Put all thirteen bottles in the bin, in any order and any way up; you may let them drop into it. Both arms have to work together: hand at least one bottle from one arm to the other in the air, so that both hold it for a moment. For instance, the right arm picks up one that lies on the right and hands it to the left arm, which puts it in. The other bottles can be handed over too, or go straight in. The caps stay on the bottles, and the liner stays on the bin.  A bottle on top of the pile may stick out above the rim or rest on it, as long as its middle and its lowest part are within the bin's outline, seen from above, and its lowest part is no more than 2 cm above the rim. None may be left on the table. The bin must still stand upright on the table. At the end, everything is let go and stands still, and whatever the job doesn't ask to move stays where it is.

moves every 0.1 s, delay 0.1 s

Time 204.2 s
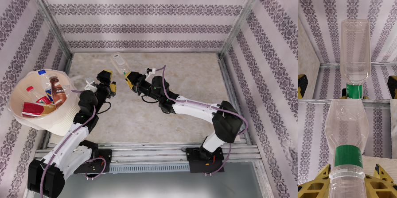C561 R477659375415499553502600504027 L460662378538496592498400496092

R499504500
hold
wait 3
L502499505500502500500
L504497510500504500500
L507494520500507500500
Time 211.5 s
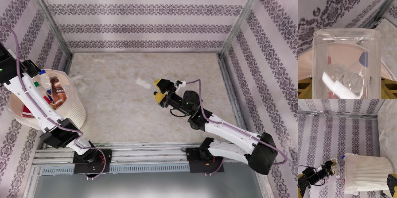C561 R511660361421501561503600503092 L371644365461574555572488568051

L489503488497497509490
L490505489497497508490
L490508489496497506490
L490508489496497506490
L491507489497497506490
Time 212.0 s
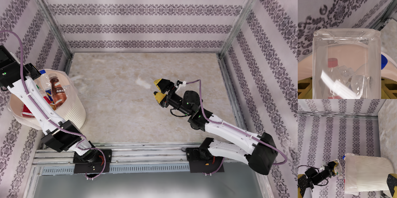C561 R511660361421500561503600503092 L368647364455572553572494569051

L493505489497497505540
L495501489497497504540
L495499490498497503532
L497501490497497502505
L497501490497498502500
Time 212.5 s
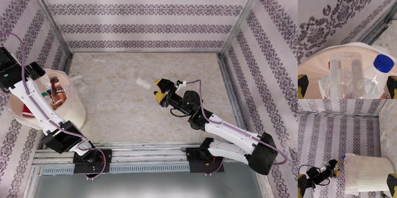C561 R511659361421500561503600504092 L367648364453571553572496570092

L498502489497498502500
L498502490498498501500
L500502493
L500503497
L500505499
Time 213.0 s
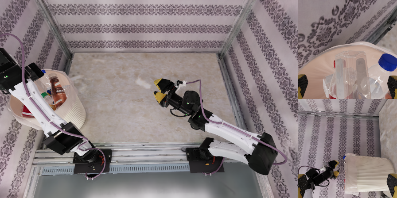C561 R511659361421500561503600504092 L366647362450570551570498571092

L501505499
L501504500
L501502500
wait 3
L503483500
L505465500
